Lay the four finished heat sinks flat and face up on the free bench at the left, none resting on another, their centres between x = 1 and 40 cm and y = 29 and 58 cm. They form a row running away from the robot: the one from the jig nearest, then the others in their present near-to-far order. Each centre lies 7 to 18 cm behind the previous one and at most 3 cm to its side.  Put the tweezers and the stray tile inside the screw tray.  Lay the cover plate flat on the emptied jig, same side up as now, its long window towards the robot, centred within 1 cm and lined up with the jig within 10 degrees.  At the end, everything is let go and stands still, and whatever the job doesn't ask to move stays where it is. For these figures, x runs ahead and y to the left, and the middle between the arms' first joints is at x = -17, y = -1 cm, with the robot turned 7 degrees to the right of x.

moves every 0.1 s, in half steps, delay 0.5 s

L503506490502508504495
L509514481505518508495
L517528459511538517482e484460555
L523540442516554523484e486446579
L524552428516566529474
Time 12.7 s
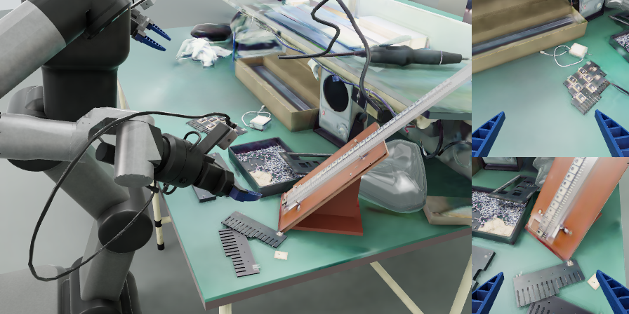C531 R508644448566557549560500420102e400578403 L445617618581558499497503400102e355593566

L526554426519570531481
L532552425521570530473e551446614
L532550425519570531481e570436619
L526552424521572532473
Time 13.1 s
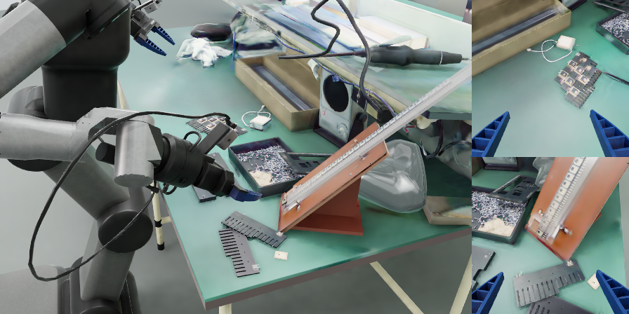C531 R508644448566557549560500420102e400578403 L449622610572567485471509405084e355588576

L528552427521572530481
L532550427527572516487e624478566
L536550427534574503500e616490541
L532552421538578497500
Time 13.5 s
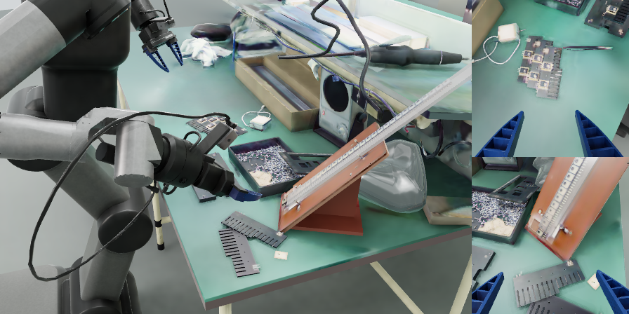C531 R508644448566557549560500420102e400578403 L454634595542584465427508432050e365579596

L538552419538578493500
L539550415536578493500
L537550415536578495500e626534470
L536548419534572495500e632506471
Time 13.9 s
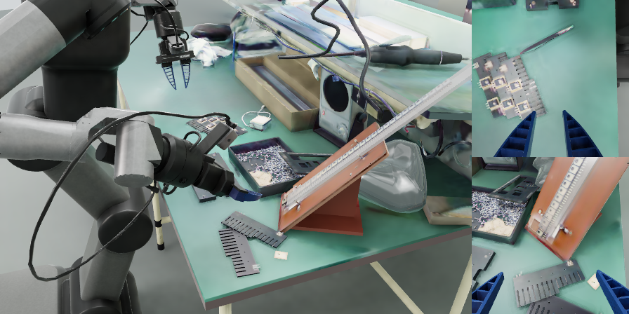C531 R508644448566557549560500420102e400578403 L459643582514594468404505472029e385575610

L533546431534570493500
L524532452526550496500
L513520467516530499500e566488475
L509508489508514497500
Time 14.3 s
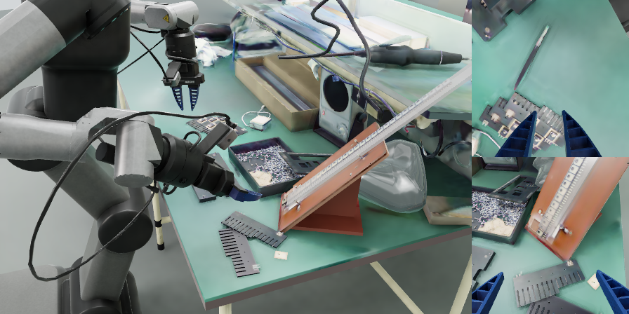C531 R508644448566557549560500420102e400578403 L468656564506600493407508536028e410583607

L504502498
hold
hold
hold
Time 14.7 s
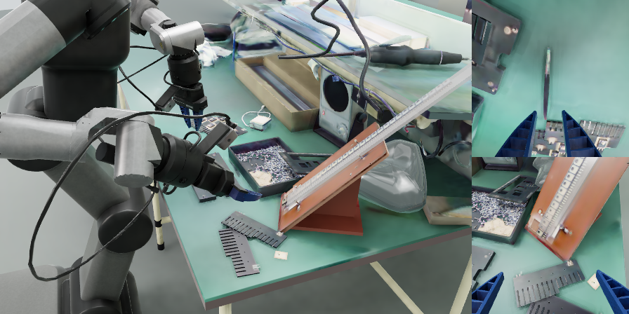C531 R508644448566557549560500420102e400578403 L472663554509599508425501566028e428584601

L504512502
L506526504
L504556506500502502500
L505576508e513504489
L501562508e517496493
L503536508
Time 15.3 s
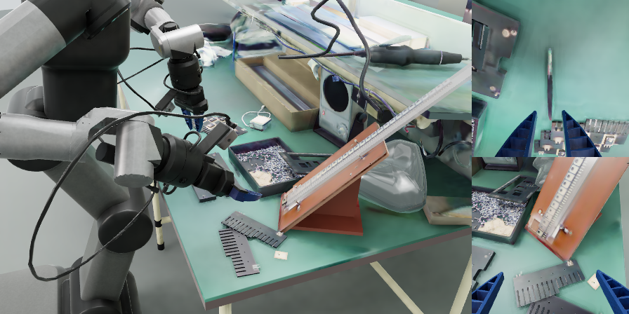C531 R508644448566557549560500420102e400578403 L473664553510599510428501569028e432583600

L502522502
L500516502
L498510500500502500472
L498504498500502500472e510492499
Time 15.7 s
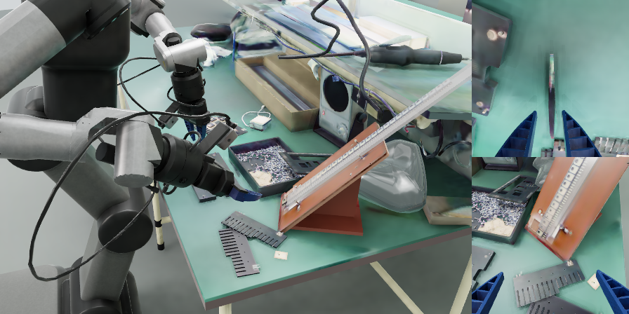C531 R508644448566557549560500420102e400578403 L474676555510599509429500570028e432585599

L498502498500500500486e510492499
L498502498500500500491
L498502498500500500491
L498502498500500500491
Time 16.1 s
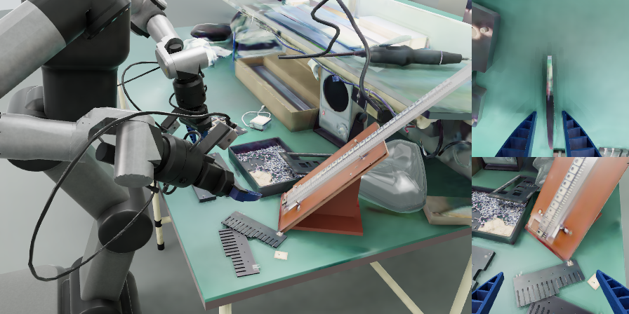C531 R508644448566557549560500420102e400578403 L475679555510599510429500570015e434585598

hold
hold
hold
hold
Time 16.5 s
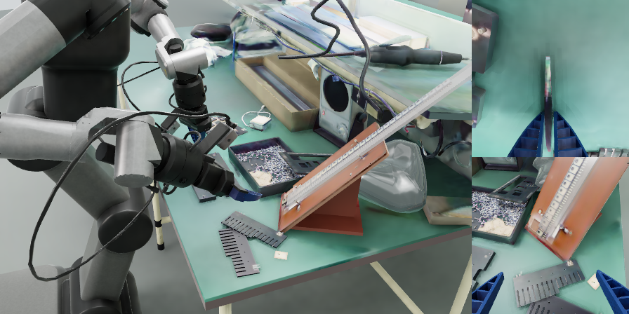C531 R508644448566557549560500420102e400578403 L475679555510599510429500570010e435584598

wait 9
L498494498
L498486498
L500458500
L502434500e520454518
L549432484500512500491e550448500
L590440473500524500491
L621464462500526498491
L629486457500528498491
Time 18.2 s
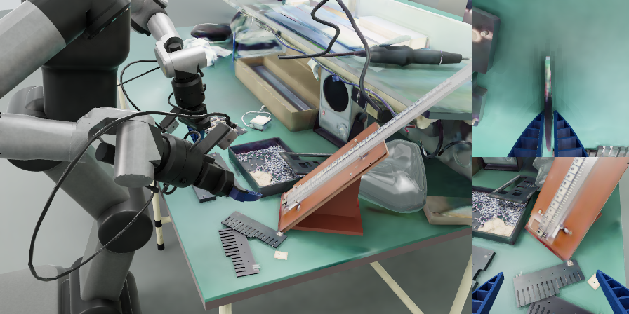C531 R508644448566557549560500420102e400578403 L474677555510599510429500570010e436582598

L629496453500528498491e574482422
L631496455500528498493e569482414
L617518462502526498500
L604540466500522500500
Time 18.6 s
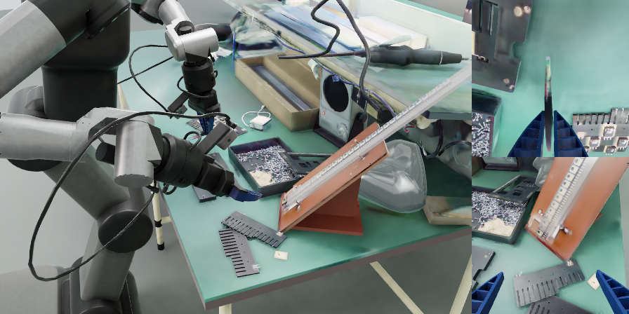C531 R508644448566557549560500420102e400578403 L489665550510599509440500580010e446574594

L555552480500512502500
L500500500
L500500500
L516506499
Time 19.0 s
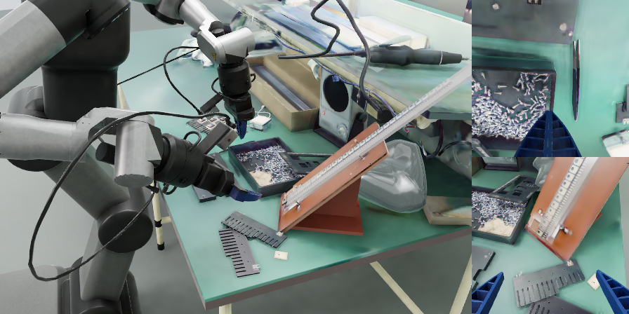C531 R508644448566557549560500420102e400578403 L512665542513599506457500590000e458572581

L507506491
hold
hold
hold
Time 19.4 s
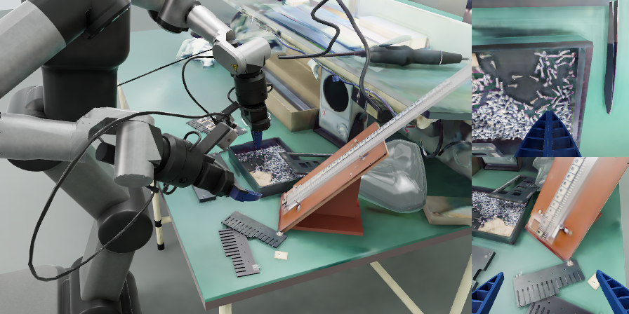C531 R508644448566557549560500420102e400578403 L521670539513599506464500593000e462575569

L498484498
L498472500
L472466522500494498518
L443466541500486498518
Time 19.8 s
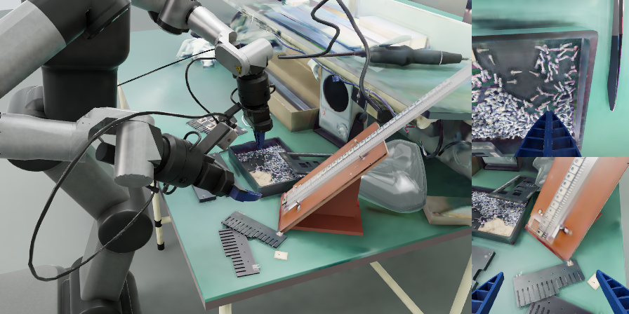C531 R508644448566557549560500420102e400578403 L523671539513599506464499593000e462575568

L422484558500484500518
L416498557498482502507
L433506544500486502500
L458504527500492500500
L479502512
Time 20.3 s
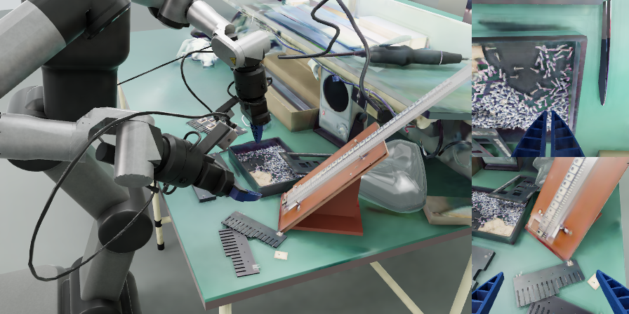C531 R508644448566557549560500420102e400578403 L517664542514599506458500591016e460572577

L493504507
hold
hold
hold
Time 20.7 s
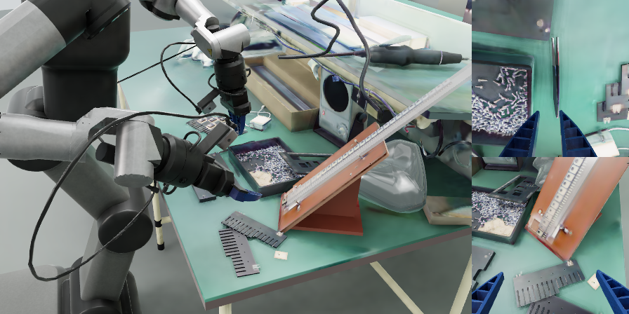C531 R508644448566557549560500420102e400578403 L505664551513599506449501586022e454570589

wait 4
L496512498496500498500
L496526498492502497500
L494550502490502495500
L496568504487500493500
L494558504494500498500
L496536504
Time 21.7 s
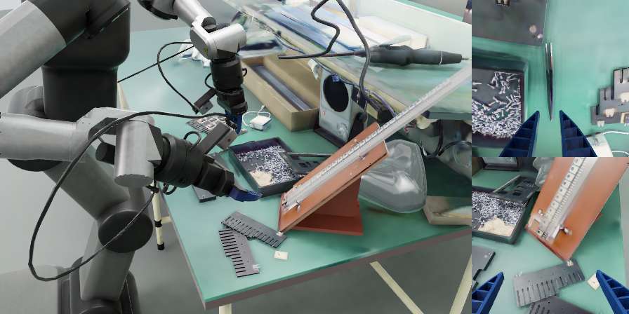C531 R508644448566557549560500420102e400578403 L504664551513599506449502586022e452571591

L504518496
L502514502
L502506500500500500478
L500502500500500500478
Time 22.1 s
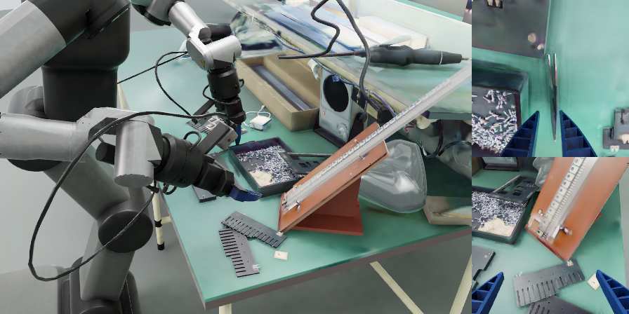C531 R508644448566557549560500420102e400578403 L504675551517598498450510586022e448576592

L500500500500500500490
L500500500500500500493
L500500500500500500493
L500500500500500500493
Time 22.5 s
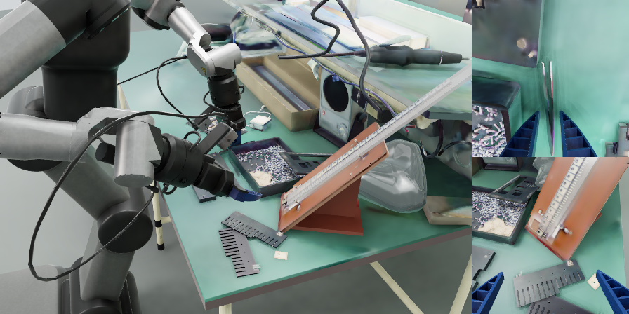C531 R508644448566557549560500420102e400578403 L504679551517599498450510586017e448578591

hold
hold
hold
hold
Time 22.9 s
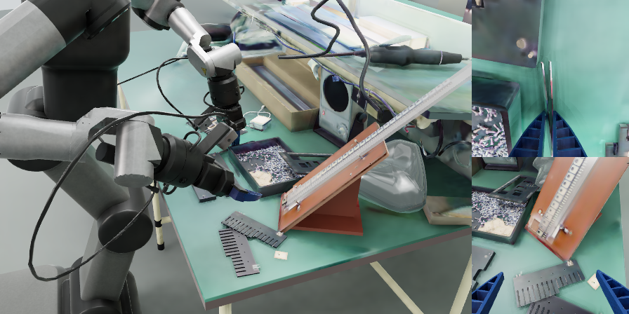C531 R508644448566557549560500420102e400578403 L504679551517599498450510586008e448578591

L500490500
L500482500
L502452500
L504428500
L544430472500510498493
L580442445500518498493
L595484432498520496493
L591524438500518498493e546528398
L547550464500508500493e522538420
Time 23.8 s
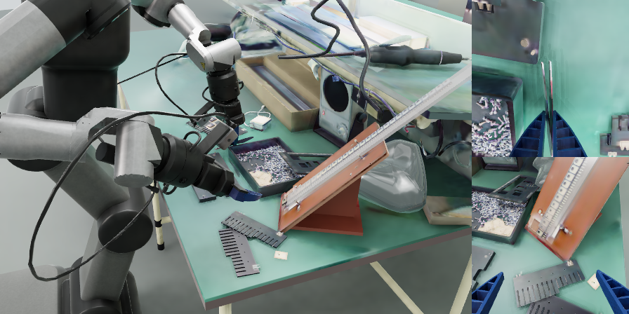C531 R508644448566557549560500420102e400578403 L503671551516599498450510586008e450575590

L513556485
L498544504
L498522500
L500506500500502500516
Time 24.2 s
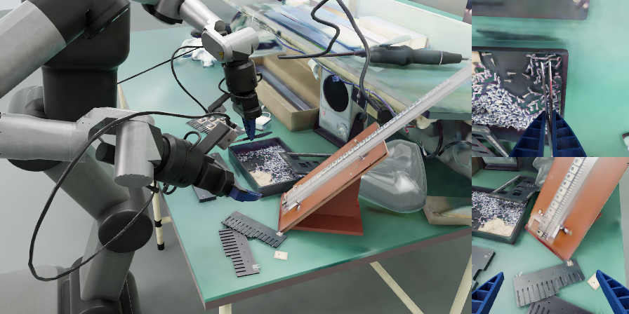C531 R508644448566557549560500420102e400578403 L518667541517598496462510592008e456573583

L500502502500502500516
L500500500500500500512
hold
hold
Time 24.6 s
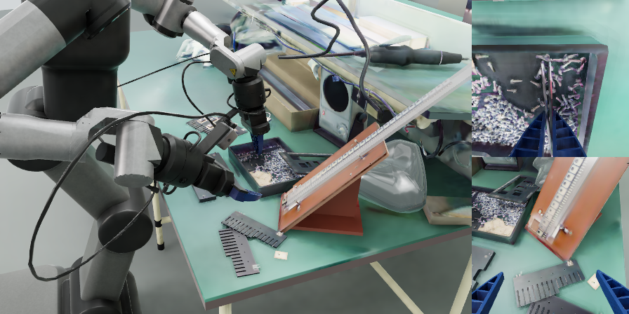C531 R508644448566557549560500420102e400578403 L522676538517598495463511592008e458579573

hold
hold
hold
hold
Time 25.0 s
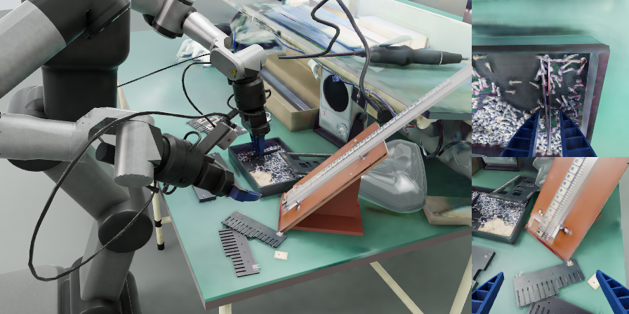C531 R508644448566557549560500420102e400578403 L522676538517598495464511593022e458579572

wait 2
L500484500
L500470500
L487442485500500502500
L469422468500500504500
L443440440500504506507
L420468426503506510507
L407486417505506512505
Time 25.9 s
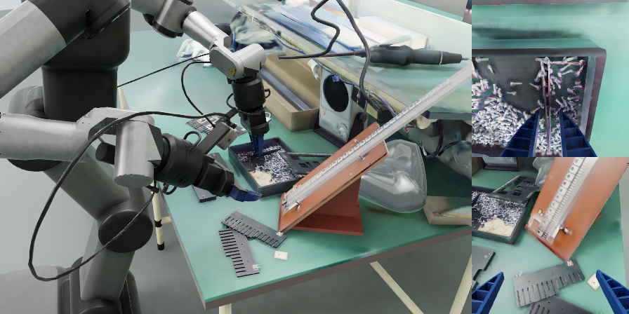C531 R508644448566557549560500420102e400578403 L521674538517599496464510593022e459578574

L409488415503506512500
L413490421503506512500
L420490428503504510500
L443492446502504506500
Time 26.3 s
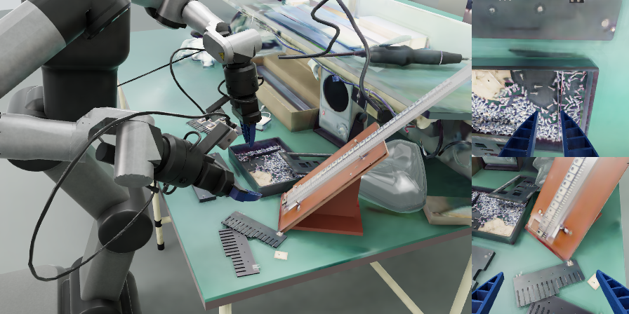C531 R508644448566557549560500420102e400578403 L511663530512599496463508592026e459574577

L467494467500504504500e520472476
L487496487e517470489
hold
hold
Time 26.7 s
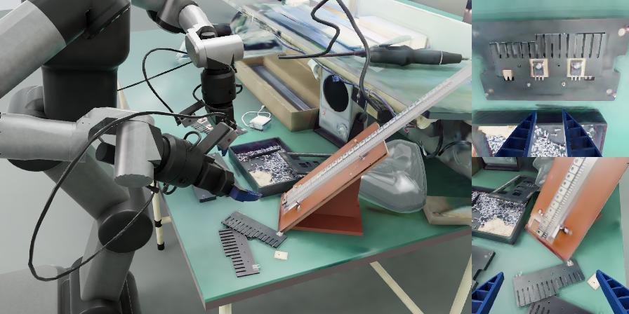C531 R508644448566557549560500420102e400578403 L493661514503600499464502593029e461575571

hold
hold
hold
hold
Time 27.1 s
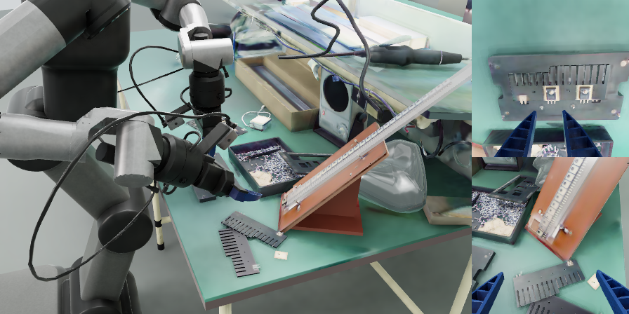C531 R508644448566557549560500420102e400578403 L486660508500600499466500594029e464573567

L502514500
L502528502
L500556502
L500574500e494522476
L496562500e498514478
L496538504
L498522500
L498516500
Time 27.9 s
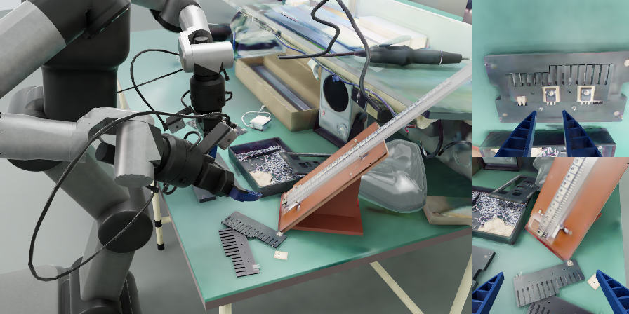C531 R508644448566557549560500420102e400578403 L487666508501600499466501594029e463574566

L498508498500500500471
L498504498500500500471
L498502498500500500484
L498502498500500500485
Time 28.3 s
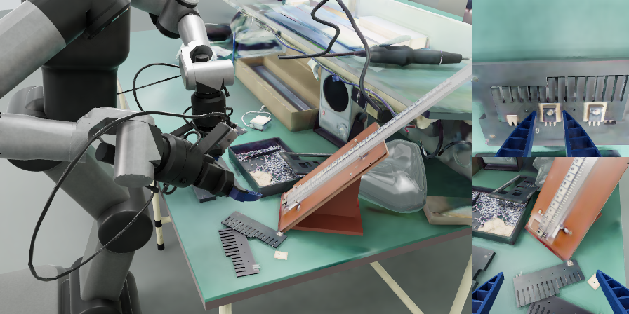C531 R508644448566557549560500420102e400578403 L487675508500600500466500594029e463577563

L498502498500500500485
L498502498500500502485
hold
hold
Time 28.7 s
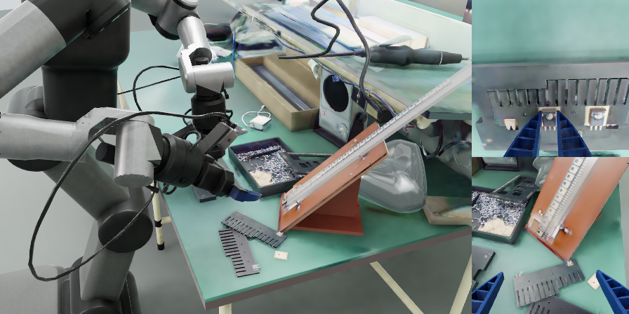C531 R508644448566557549560500420102e400578403 L487676508501600500466500594016e462578563

hold
hold
hold
hold
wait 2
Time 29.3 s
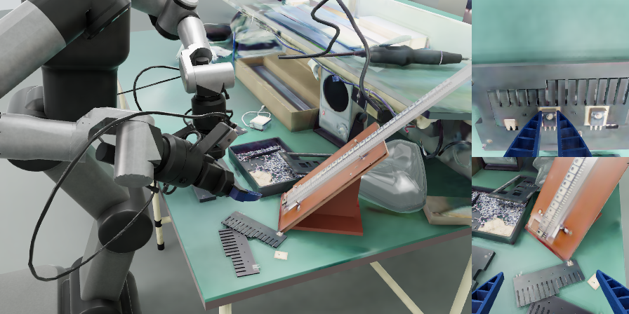C531 R508644448566557549560500420102e400578403 L487676508500600500466500594016e462577563

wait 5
L498494498
L498484498
L493462511
L490446523
L469460567500498498490
L450478602500496498490
L436494624
L433498620500496502490
L434500622
L436500622500494500490
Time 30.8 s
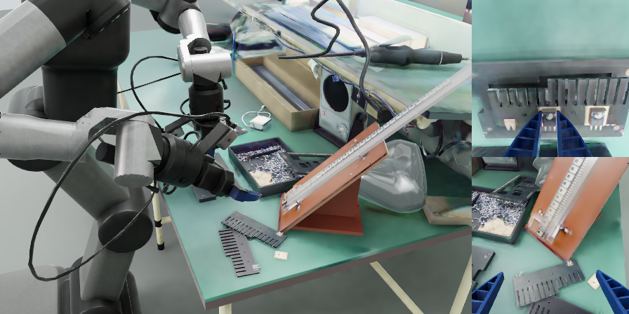C531 R508644448566557549560500420102e400578403 L484669512500600500466500594016e462574570

L434500622
L431502620500496502490
L432502622500494502490e385466571
L432500622e380462560
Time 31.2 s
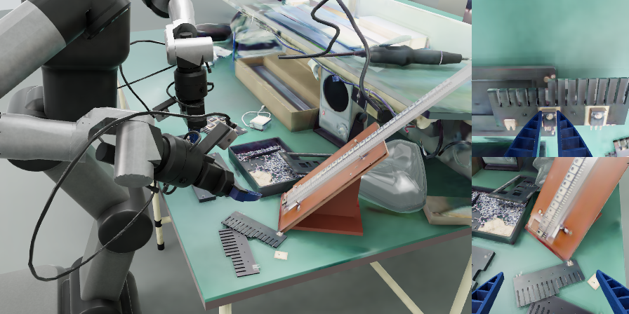C531 R508644448566557549560500420102e400578403 L472667536500600500463500593016e452568592

L431500620500494500490
L435498620500494500490
L432500624502494502490
L434502626502492502490
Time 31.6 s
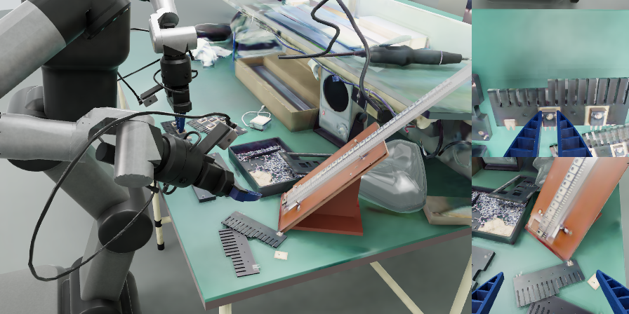C531 R508644448566557549560500420102e400578403 L459667561500600500461500592016e434560610

L435514620502492502490e428468504
L437526617502492500490e444486501
L459542569500494500490
L482554530
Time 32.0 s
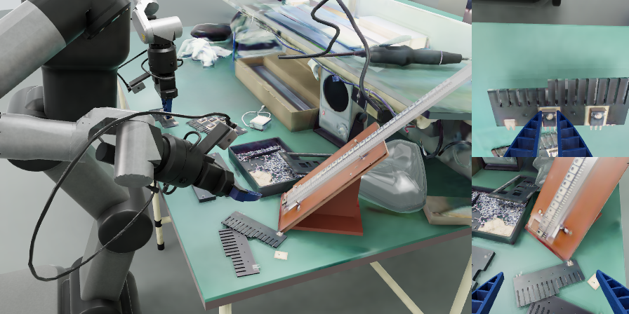C531 R508644448566557549560500420102e400578403 L444667589501600499459501591016e410550619

L500540498
L498522502
L500508502502500500515
L500502500502500500515
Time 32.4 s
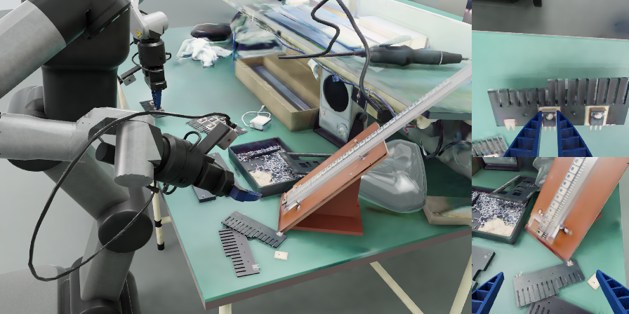C531 R508644448566557549560500420102e400578403 L433672610500600500455500589016e400546620

L498500500500500500512
hold
hold
hold
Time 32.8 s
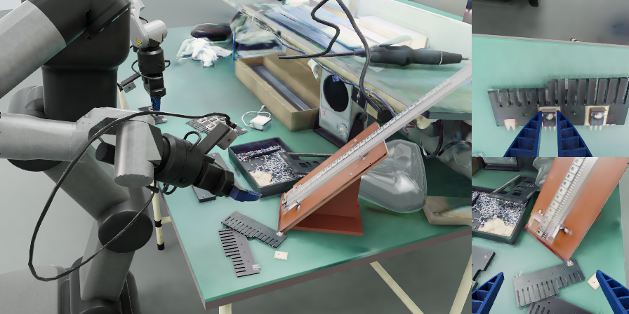C531 R508644448566557549560500420102e400578403 L433677610500600500455500589016e401549620

hold
hold
hold
hold
